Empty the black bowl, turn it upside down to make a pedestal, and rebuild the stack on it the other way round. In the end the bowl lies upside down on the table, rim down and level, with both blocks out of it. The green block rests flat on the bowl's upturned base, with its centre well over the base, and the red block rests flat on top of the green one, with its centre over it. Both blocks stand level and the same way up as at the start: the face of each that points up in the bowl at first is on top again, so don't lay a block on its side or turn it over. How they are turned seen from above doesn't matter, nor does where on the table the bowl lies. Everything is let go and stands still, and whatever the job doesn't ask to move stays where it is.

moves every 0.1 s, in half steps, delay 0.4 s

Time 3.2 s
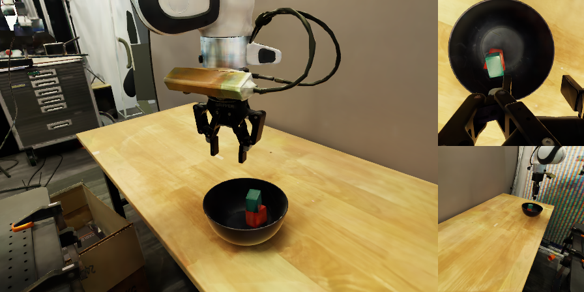C525 R502564369497600498414498551055e407435340

R541506502504496496500
R539506503504496496500
R538504504504496496500
R533502504503498496500
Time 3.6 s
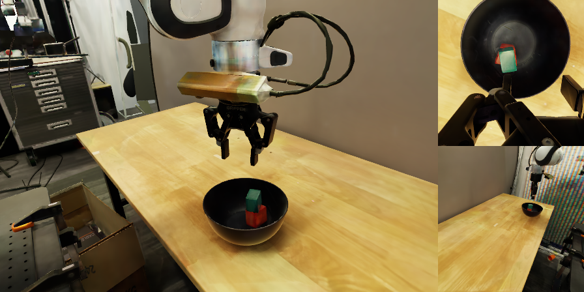C525 R507565368498600498413499550055e410437341

R527500505
R522500505
R520498504
R517498503
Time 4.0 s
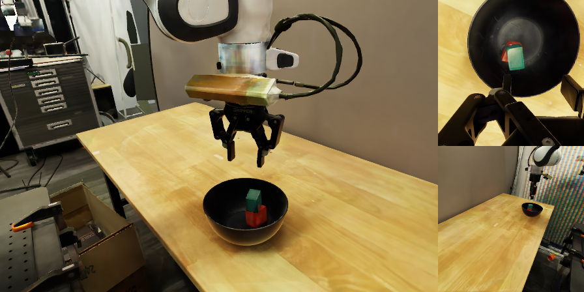C525 R510566368499600498413500549055e412439342

R517498503
R515498504
R513500503
R506500504
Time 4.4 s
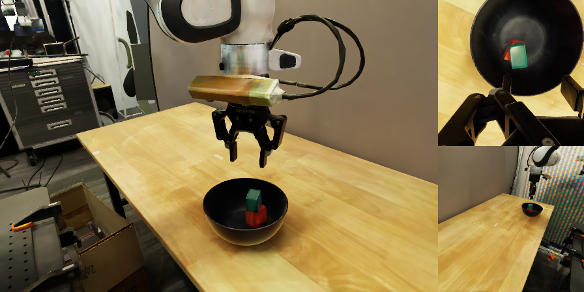C525 R511566368499600498413500549055e413439342

R502502504
hold
hold
hold
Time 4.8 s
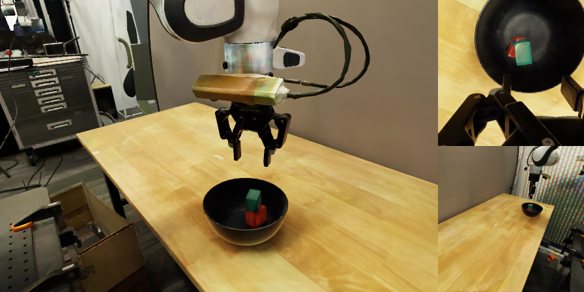C525 R513566368500600499412500548055e414439342

hold
hold
hold
R500522491502494499500
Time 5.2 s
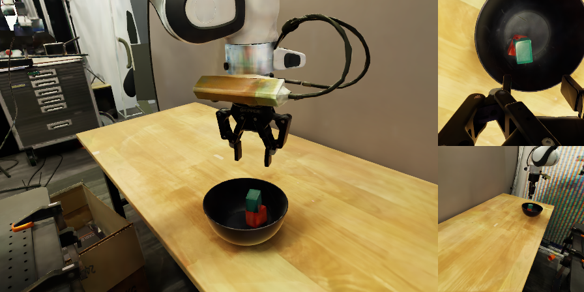C525 R513566369500600500412500548055e414440342

R499544485502488499500
R499570476500482500500
R496588473498480501500
R494586478498484501500
R496578487500490500500
R495568494
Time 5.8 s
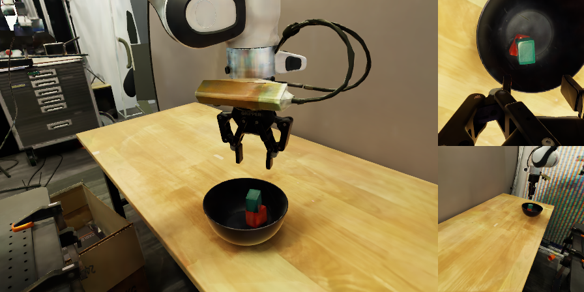C525 R514570367501600500410500544055e416441342

R495560498
R496540500
R496522500
R498506501500498500460
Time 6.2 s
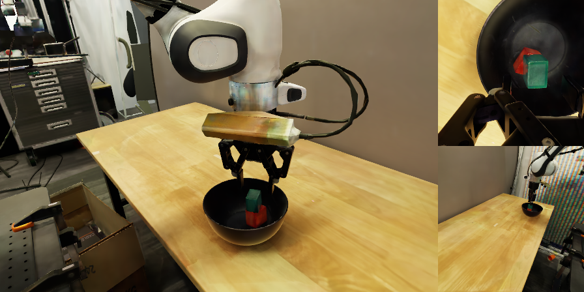C525 R514583365500600500408500538055e421446344

R498498501500498500460
R498496501500500500460
R498498501500500500460
R498498501500500500466
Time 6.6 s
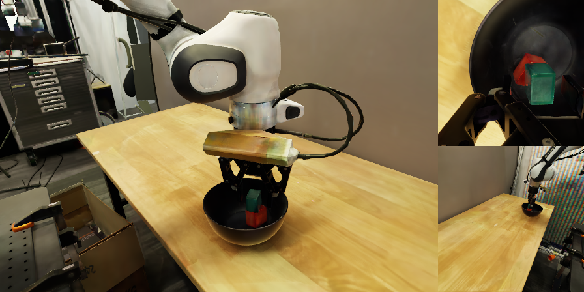C525 R513588364500600500407500538052e424448345

R498498501500500500474
R498472501500498500475
R498448501500496500475
R513424522500482500475
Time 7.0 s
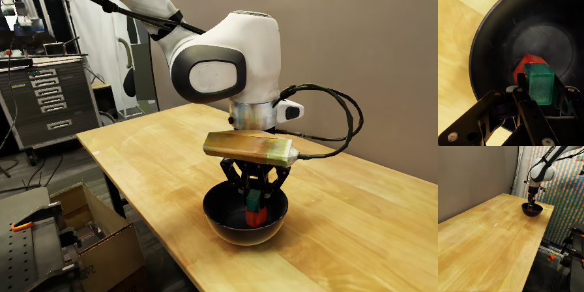C525 R513588364500600500407500538024e424448344

R525408541499468503490
R534424559497460504490
R543450568496458504490
R544478563493462504490
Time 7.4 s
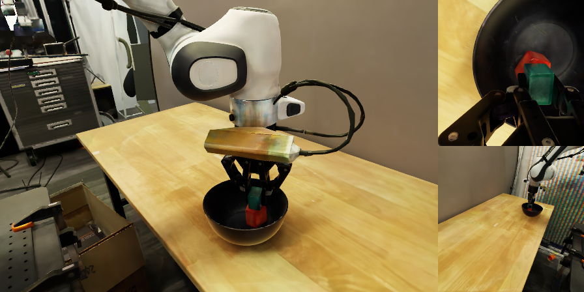C525 R515584366502600501407501536024e423447344

R551500562493462504490
R557514561491462504490
R558518558491464504490
R557536557491462504490
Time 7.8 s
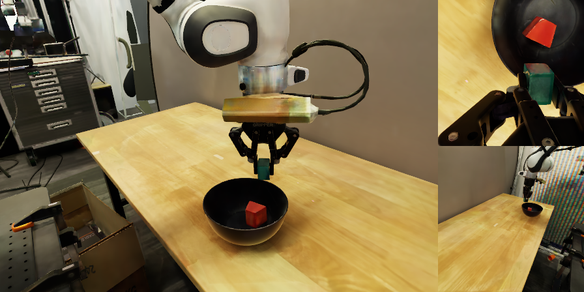C525 R520573377502600504402502517024e422447345

R558554554493462504490
R552562546493464504490
R540576527493466504490
R528580511492468502490
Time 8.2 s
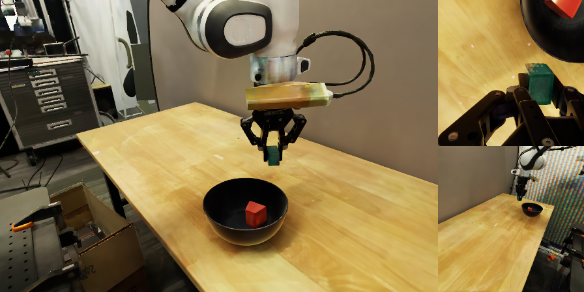C525 R527574387502600504400502499024e427453348

R518576500492470502490
R514562497492476502490
R515550499494484501490
R515542499495490498490
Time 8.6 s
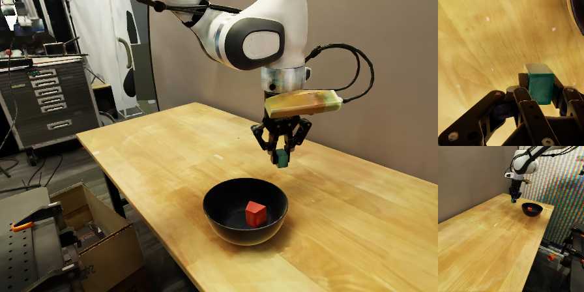C525 R532583394501600503402502482024e433462351

R514536497495492498490
R512532496496494497490
R512530496496496497490
R510528497496496497490
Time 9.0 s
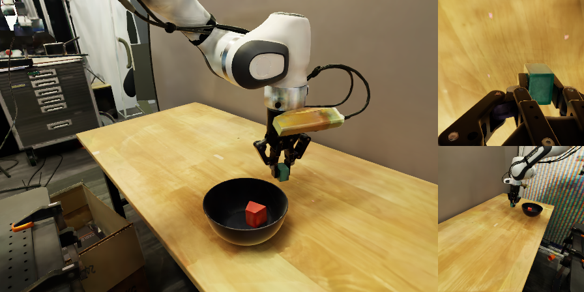C525 R533591394499600502404500473024e437468352

R510528497495496498490
R508526498495496498490
R508520498495496498490
R510516497494496496490
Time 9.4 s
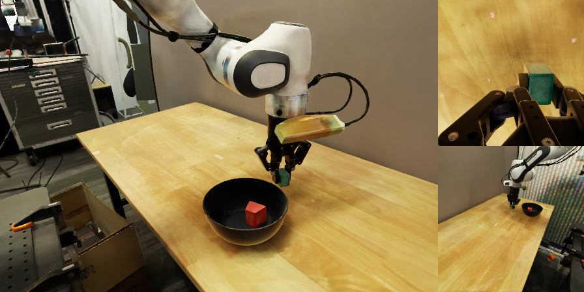C525 R533595394499600503404500472024e438470352

R509512496494498496490
R509508496494498496490
R507508496495498498490
R507508496495498498490
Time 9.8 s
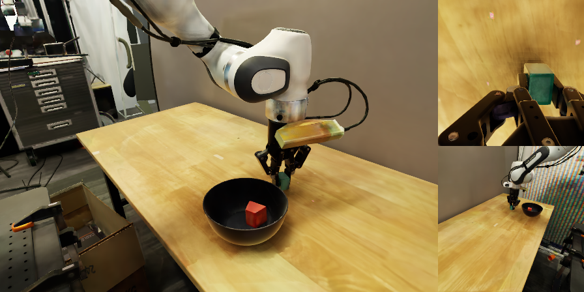C525 R533597394499600503404500472024e439471352

R505508497
R504506498
R500504500
hold
